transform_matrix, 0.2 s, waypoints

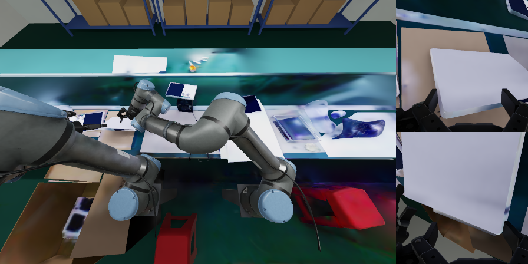R 415 456 111, -42 59 -69, -22 -80 -55, 88. L 422 629 101, 52 -42 -75, -16 -91 39, 88. Camera 67 0 771, 42 1 -91, 1 -100 -1
right matrix: 0.879 -0.222 -0.422 0.415 0.079 -0.805 0.588 0.456 -0.470 -0.551 -0.690 0.111; gripper: 0.088
left matrix: 0.838 -0.163 0.520 0.422 0.082 -0.906 -0.416 0.629 0.539 0.391 -0.746 0.101; gripper: 0.088

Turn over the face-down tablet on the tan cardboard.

right matrix: 0.804 -0.298 -0.515 0.415 0.085 -0.799 0.595 0.456 -0.588 -0.522 -0.617 0.138
left matrix: 0.861 -0.145 0.487 0.420 0.083 -0.906 -0.416 0.627 0.502 0.398 -0.768 0.127
